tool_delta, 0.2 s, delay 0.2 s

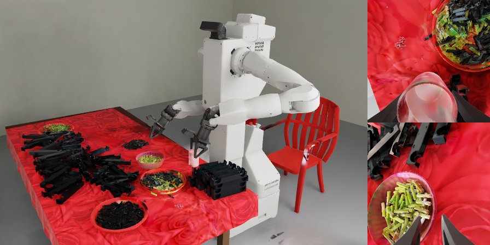R -203 790 1904, -59 67 -44, -28 35 90, 23. L 51 698 1465, -40 91 -11, -25 1 97, 51. Camera 926, 0 34 94, 100 0 0

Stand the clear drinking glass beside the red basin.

R500500500500500500502 L490557497495499510460
